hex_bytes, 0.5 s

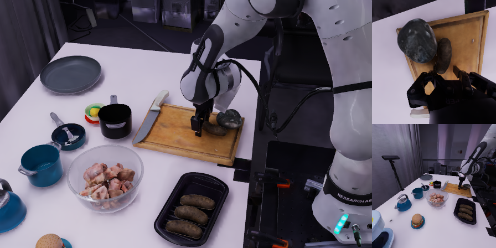R 53 940 1046, 0 100 0, -43 0 -90, 59. Camera 970, 0 66 75, 100 0 0

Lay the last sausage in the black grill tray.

8067F880580080080056D
